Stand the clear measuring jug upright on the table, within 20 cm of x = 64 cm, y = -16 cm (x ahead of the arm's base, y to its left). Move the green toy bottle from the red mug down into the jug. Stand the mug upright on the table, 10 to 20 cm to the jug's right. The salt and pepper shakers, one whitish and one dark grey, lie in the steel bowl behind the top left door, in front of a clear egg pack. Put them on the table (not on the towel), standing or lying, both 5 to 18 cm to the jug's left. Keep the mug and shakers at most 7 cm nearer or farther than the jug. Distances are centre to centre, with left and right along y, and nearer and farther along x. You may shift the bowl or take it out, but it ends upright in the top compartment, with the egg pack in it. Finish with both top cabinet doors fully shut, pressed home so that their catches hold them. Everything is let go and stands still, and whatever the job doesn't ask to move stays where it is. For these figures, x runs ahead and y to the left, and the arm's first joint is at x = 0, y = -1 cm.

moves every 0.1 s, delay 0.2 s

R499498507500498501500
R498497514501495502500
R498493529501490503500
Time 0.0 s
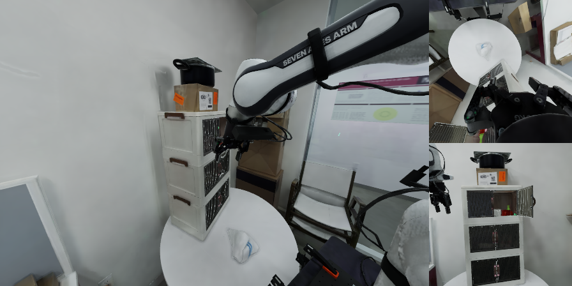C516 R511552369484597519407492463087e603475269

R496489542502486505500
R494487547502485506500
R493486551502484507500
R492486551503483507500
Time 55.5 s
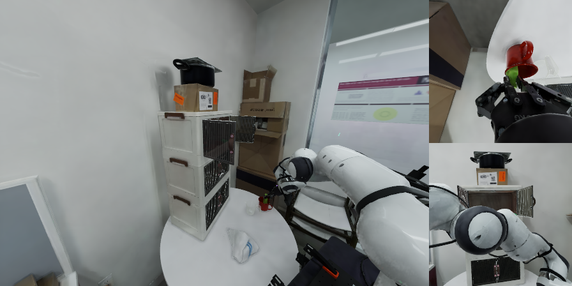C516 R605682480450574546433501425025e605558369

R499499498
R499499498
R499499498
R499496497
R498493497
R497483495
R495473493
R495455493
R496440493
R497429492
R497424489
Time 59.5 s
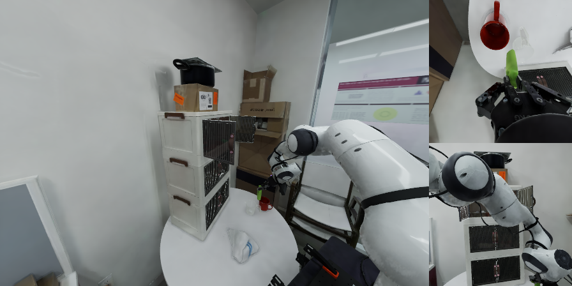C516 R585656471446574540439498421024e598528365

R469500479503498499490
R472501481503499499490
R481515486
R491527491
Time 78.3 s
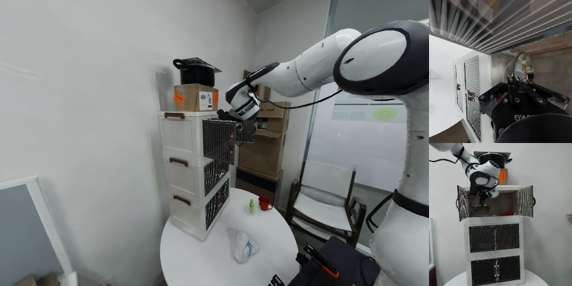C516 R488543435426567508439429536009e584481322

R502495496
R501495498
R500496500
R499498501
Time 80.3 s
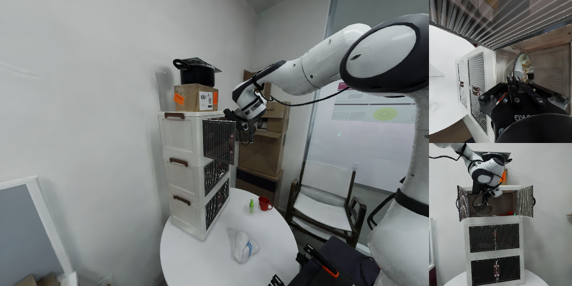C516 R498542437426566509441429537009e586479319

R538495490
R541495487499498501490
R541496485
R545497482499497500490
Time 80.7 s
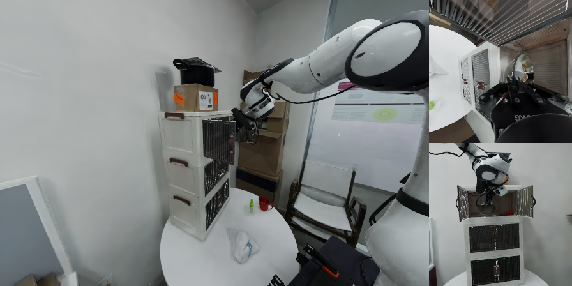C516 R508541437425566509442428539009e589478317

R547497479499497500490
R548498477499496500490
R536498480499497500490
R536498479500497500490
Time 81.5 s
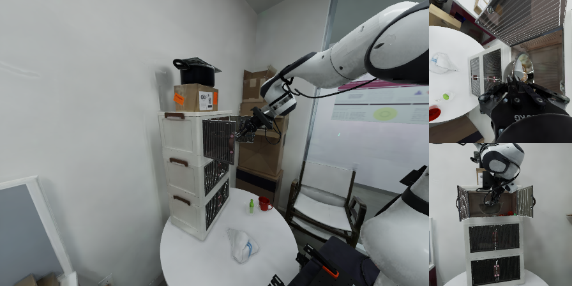C516 R532540432424565506441428536009e593476310

R537513481499497499490
R539519480499497499490
R538528482499497499490
R536535483
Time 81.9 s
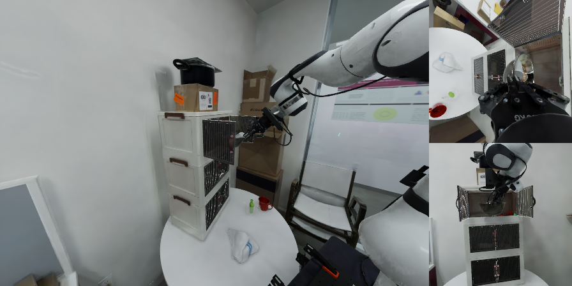C516 R543541429424564505441427535009e595475307

R532539484
R523532487
R522533489
R522535492
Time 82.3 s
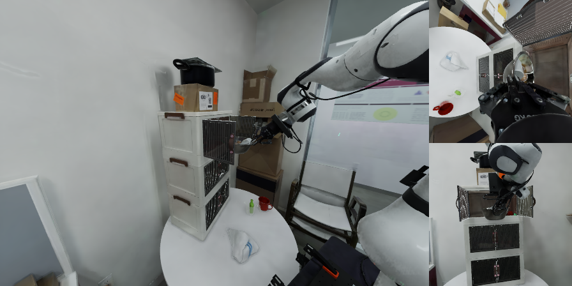C516 R553550426423564505441427535009e597475307

R526540493
R522534494
R523537495
R523538496
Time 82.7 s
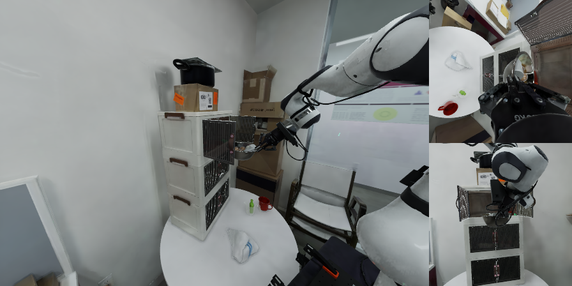C516 R559559424423564504441427535009e598476309

R525542496
R521534496
R522536496
R522537496
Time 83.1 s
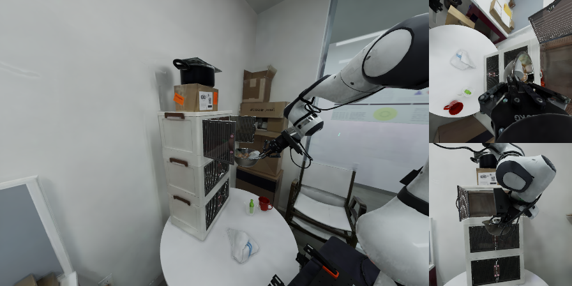C516 R566570423424564503440428535009e599477313

R524541496
R520534496
R520536497
R521537497
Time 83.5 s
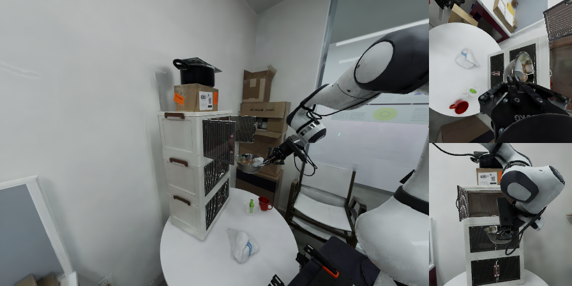C516 R572580422424565503440428535009e601478318

R523541497
R519534497
R520536497
R520537497
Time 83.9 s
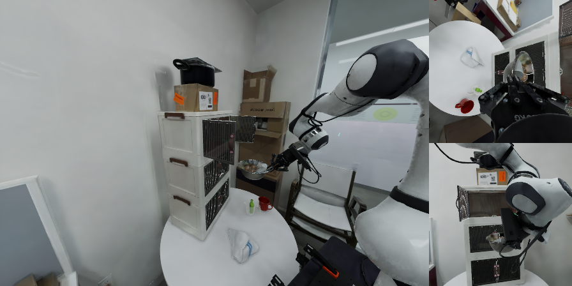C516 R578590421424565503440428535009e603481323

R522540498
R518533498
R519535499
R521536500
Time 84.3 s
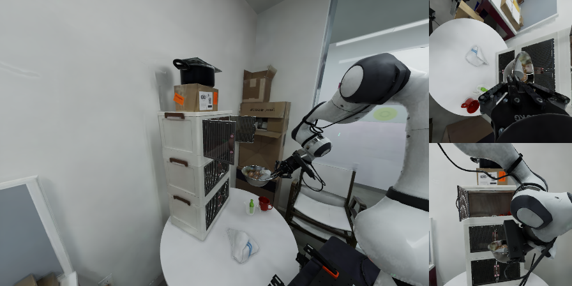C516 R584601420424565503440428535009e605484328

R523540502
R519533503
R520535503
R521537502
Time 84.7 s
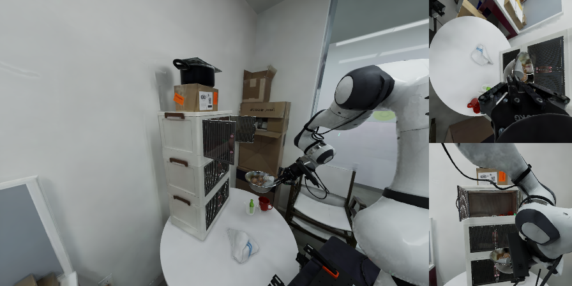C516 R590611418424565503440428535009e608488333

R523541502
R519534502
R520537502
R520539502
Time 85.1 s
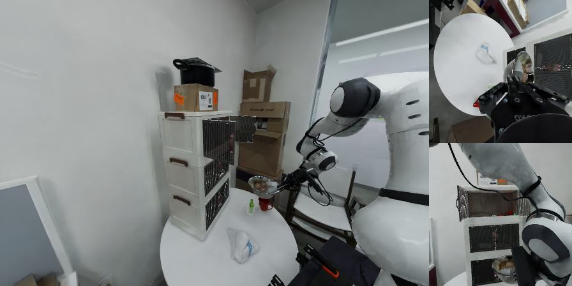C516 R596621418424565503440428535009e611493339

R522542502
R518535502
R519537501
R520539501500498500490
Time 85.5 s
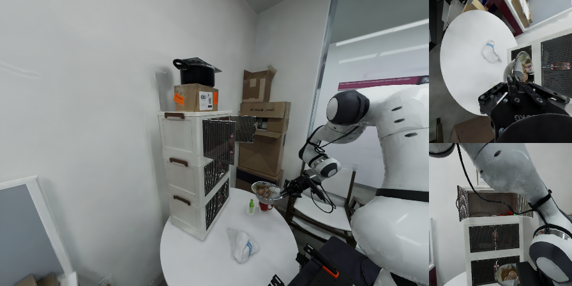C516 R602632417424565503440428535009e615499345

R522543501
R518536501
R518539501
R519541501
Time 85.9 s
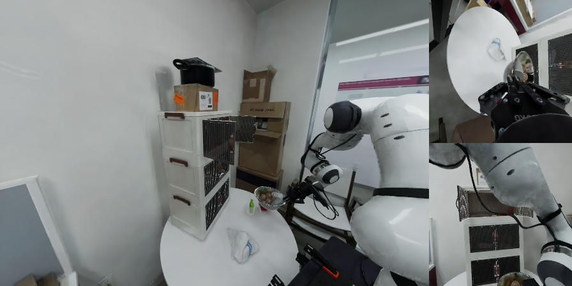C516 R607642417425566503439428535009e619506350

R521545500
R517537500
R517540499500497501490
R517542500500496501490
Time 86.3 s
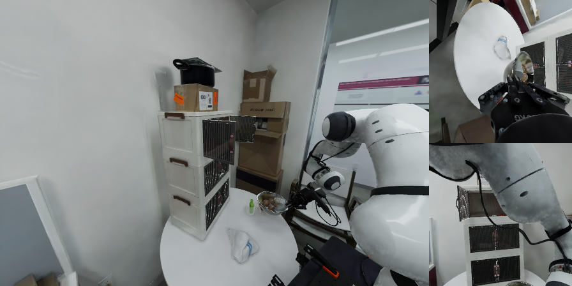C516 R612653416425566503439429535009e622515354

R518546500500496500490
R514538499499496501490
R510541498499496501490
R506544498499496501490
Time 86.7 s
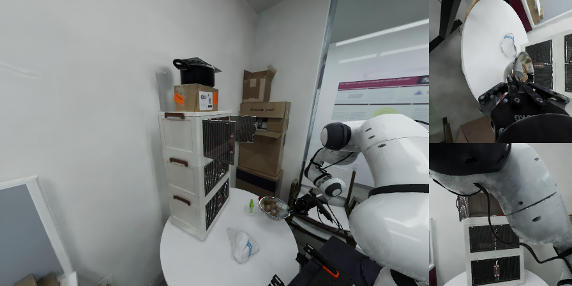C516 R617664416425566503439428534009e626524357

R503534498499497501490
R501539498499497501490
R501542499
R500543500
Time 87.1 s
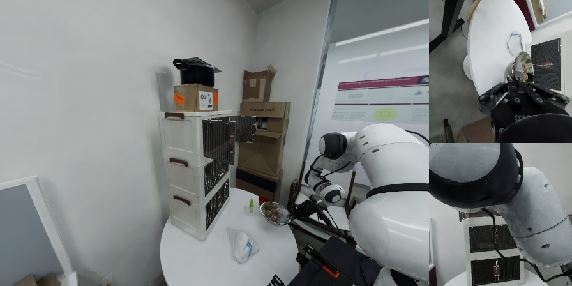C516 R619675416425566502439428533009e628534360

R500542501
R499535501
R500528502
R500517502
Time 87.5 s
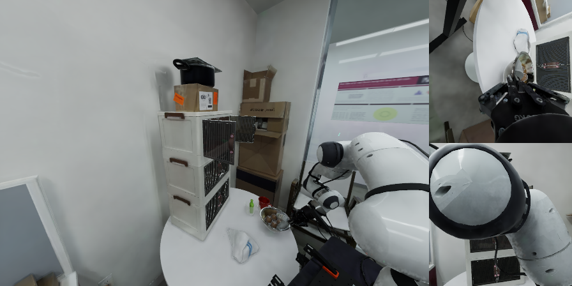C516 R619686415425566501438429533009e629543361

R500509502
R500504501
R499502500
R498502499
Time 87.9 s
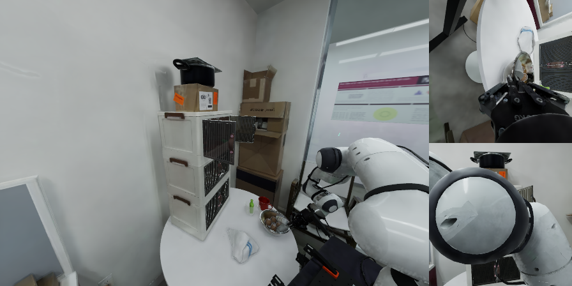C516 R620691416425566502438429533009e630548362

R498503497
R499503497499499500516
R500502497499499500516
R500502498499499500516
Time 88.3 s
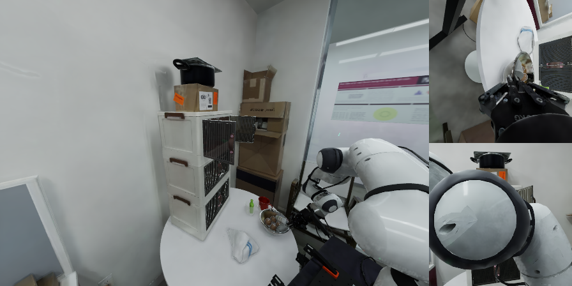C516 R619691416424565502439428532009e631549361

R500502498499500500508
hold
hold
hold
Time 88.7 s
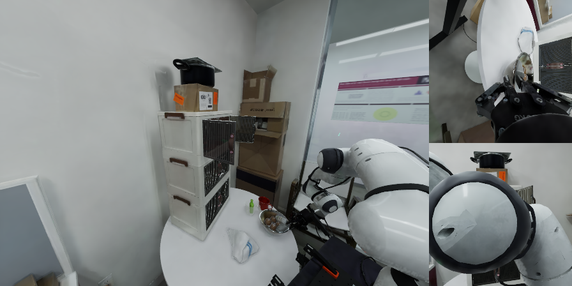C516 R619691416424565501438428532026e631549361

hold
hold
hold
hold
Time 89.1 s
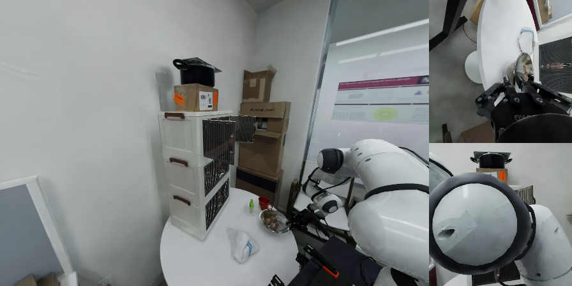C516 R619691416424565501439428532026e631549361

R502497500
R504494500
R511486499
R517478499
R520464499499499500540
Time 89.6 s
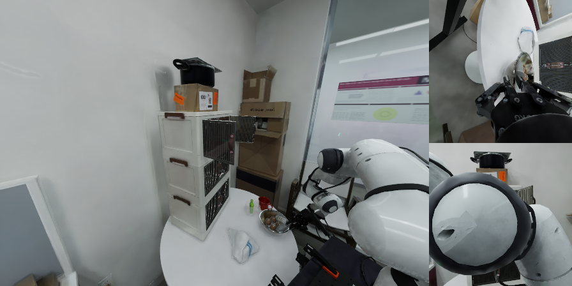C516 R620691416424565501439428533026e631549361

R522453500499499500540
R518441502499499499540
R512434502499499499540
R505448497499499499540
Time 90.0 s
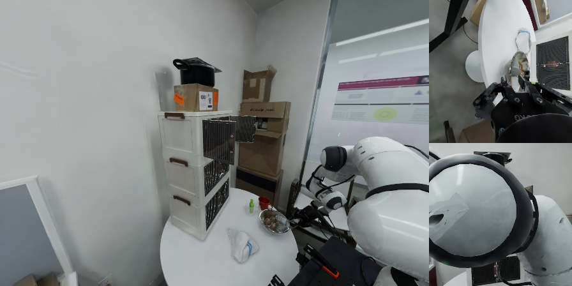C516 R625684417424565501439428532042e633545360

R499465493499499499532
R496482488499500500523
R494492486498500500515
R495496487499499500506
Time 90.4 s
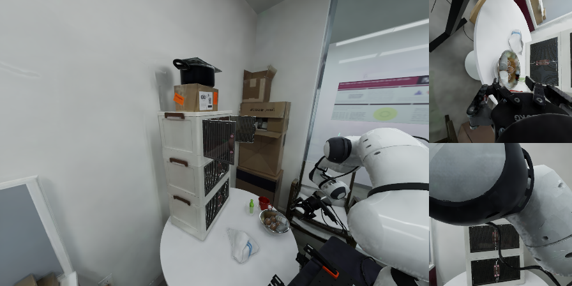C516 R629671421424565501438428532076e633537358

R496495490
R498494493
R499494496
R499495498
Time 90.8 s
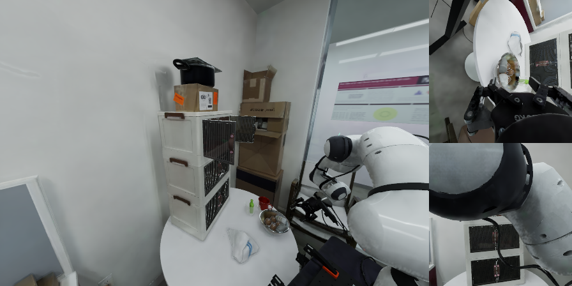C516 R628670418424565501439428533087e633535358

R499498500
hold
R500503501
R501504501
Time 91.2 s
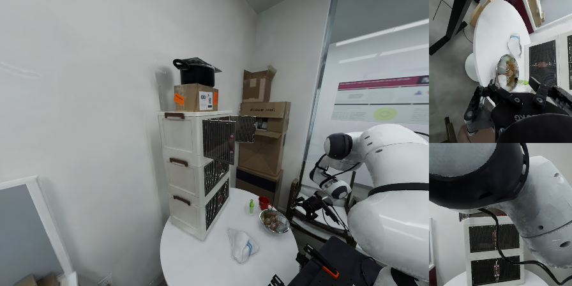C516 R627668417424565500438428532087e632533357

R501504501
R501503502
R501503503
R501503503
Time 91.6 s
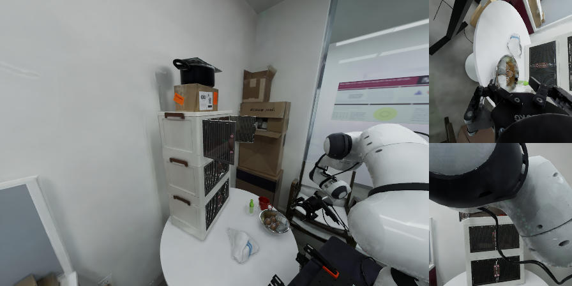C516 R627668417424565500438428532087e632532358

R501503503
R501503503
R500503502
R500502502
R500502503
R500502501499500499500e500501500
R500505496497498496500e498498500
R500510488495496492500e495495501
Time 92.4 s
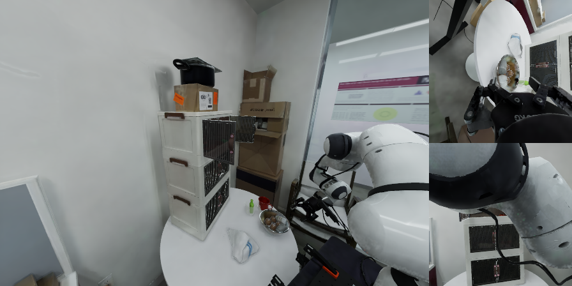C516 R628669417424566500438429532087e632533358

R499515478492492487500e492490501
R499518469489489482500e488484501
R499516465488486477500e485478500
R500511466490484474500e482471498
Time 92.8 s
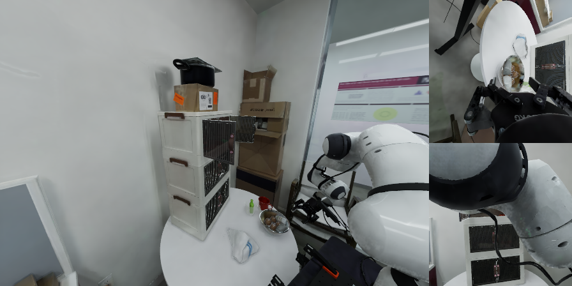C516 R629673414430571495431435532087e631533358

R500504470494482471500e479465496
R499496478498480470500e478461494
R495490486502479471500e477459492
R488483495507477473500e477458491
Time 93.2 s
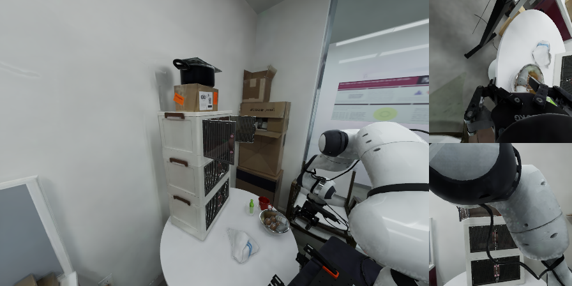C516 R631681407453586479412458523087e626530359

R480478503511477476500e477459489
R470474509515477480500e478460488
R461471511517477485500e480462487
R454469511517478490500e482464486
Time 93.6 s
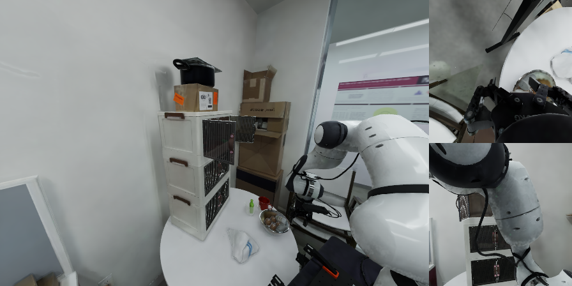C516 R628681409484596478401483498087e620522359

R452469508516481494500e484468486
R454470504514484496500e487471487
R462473500512487498500e490475488
R473478497508491499500e494480489
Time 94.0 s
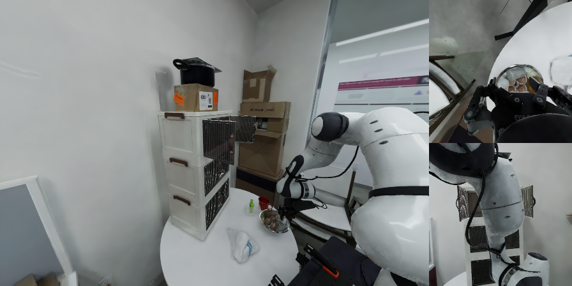C516 R615676415498600494404497474087e614516357

R486483494504495500500e497484491
R494487494
R498489494
R499490494
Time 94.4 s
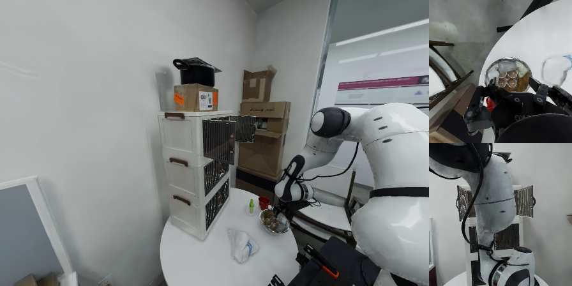C516 R607672417499600502406500465087e612512356

R499491494
R499491494
R499492495
R499493496
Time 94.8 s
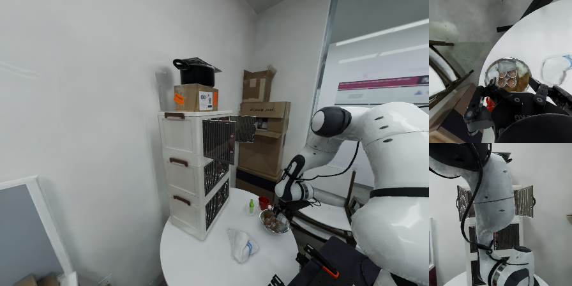C516 R606671416499600503406500465087e612511355

R500496498
hold
hold
R500502501
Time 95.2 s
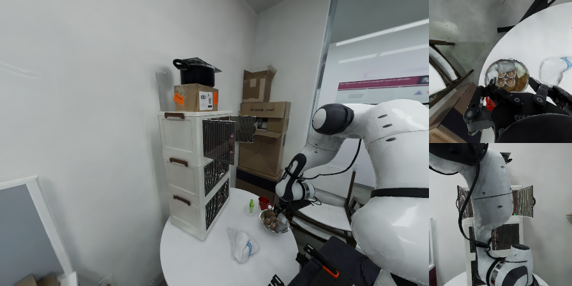C516 R606669415499600503407500464087e612509354

R500502501
R500502501
R500502501
R500503501
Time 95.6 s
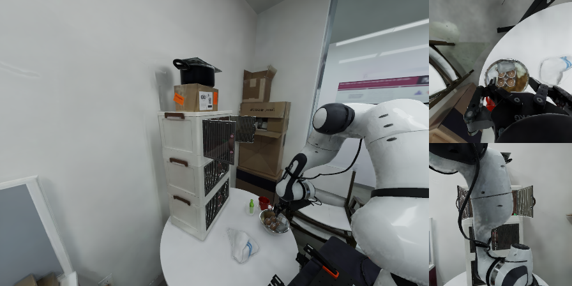C516 R606669415499600503407500464087e612509354

R500503501
R500503501
R499503501
R499505502498500498500
R499507503497500496500
R498514506492500491500
R499520509487500487500
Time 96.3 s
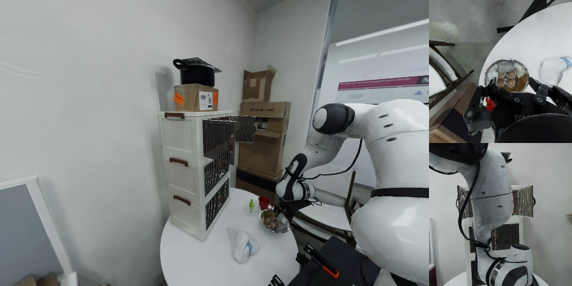C516 R606669415499600503407500465087e611510354

R498526513483500483500
R498529517482500480500
R500532517482500480500
R503534517484500481500
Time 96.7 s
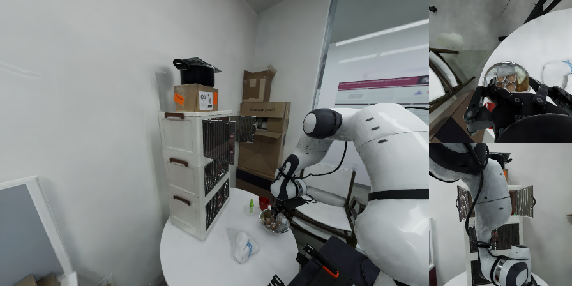C516 R604674414509599490407504465087e604514358

R508535513489499486500
R512535509493499490500
R515532504496499493500
R516527501498500495500
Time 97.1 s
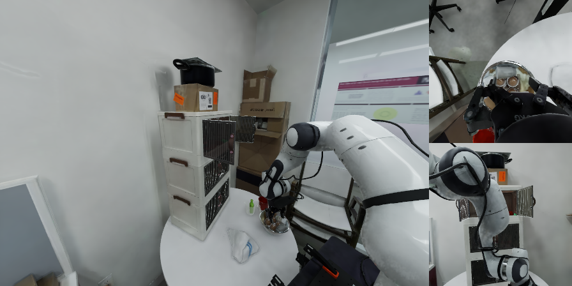C516 R603682416522594475408512463087e594525364

R513521501499500496500
R509516503500499497500
R507513505
R506512505
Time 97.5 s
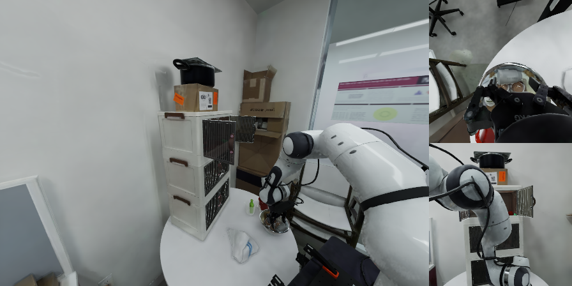C516 R606691414525593472408514463087e594533367

R507513505
R507514504
R506510505
R505507506
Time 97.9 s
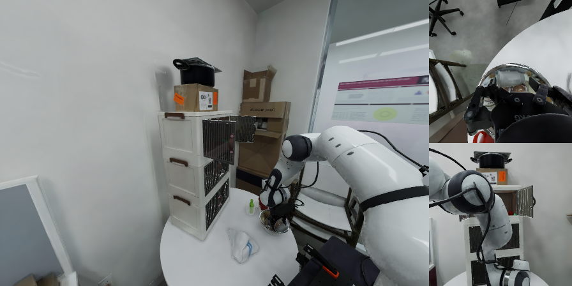C516 R607694414525593472408514463087e594535367

R504503506
R504501507
R503501506
R503501506
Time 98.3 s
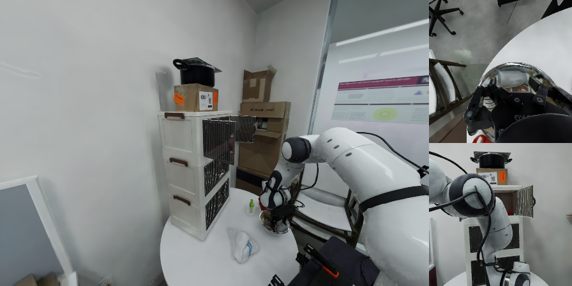C516 R608696413526593472408514463087e594537368

R503501506501500498460
R502501504500500498460
R500500503500499499460
R499500501500500499460
R499500500500500500460
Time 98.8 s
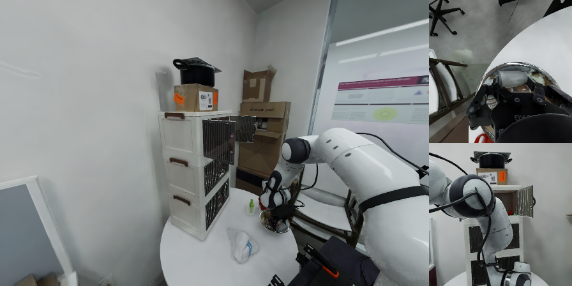C516 R609696415527593473408516463074e594538368

R499500499499500500460
R499500499499500500460
hold
hold
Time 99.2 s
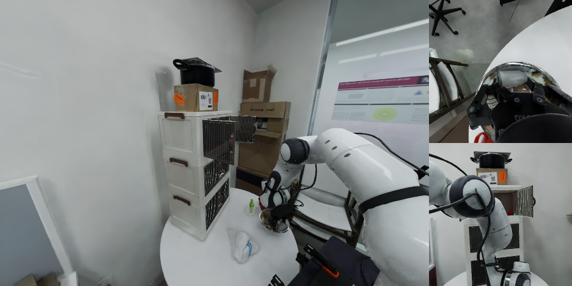C516 R609696415528592473409516462073e593538368

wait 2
R499497499
R498495500
R496487502
R494480504
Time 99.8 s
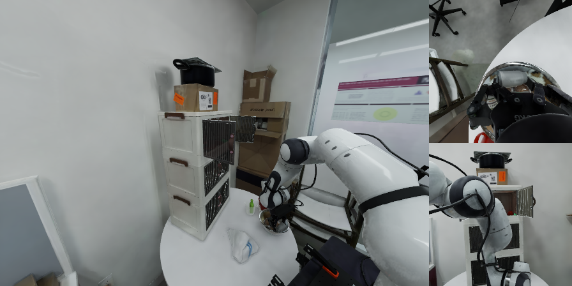C516 R609696415528592473409517462073e593538368

R492465506
R491452506
R491436505
R490425501
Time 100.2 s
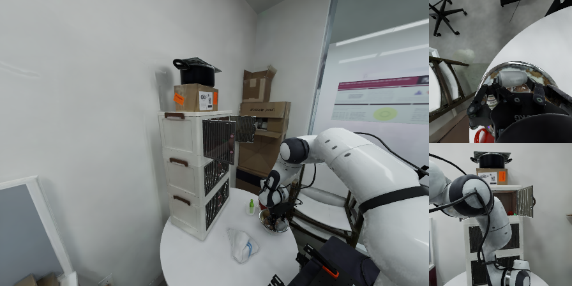C516 R608694417529592473409517462073e592536367

R492439494
R494458489
R496477485499500503490
R497489484498500503490
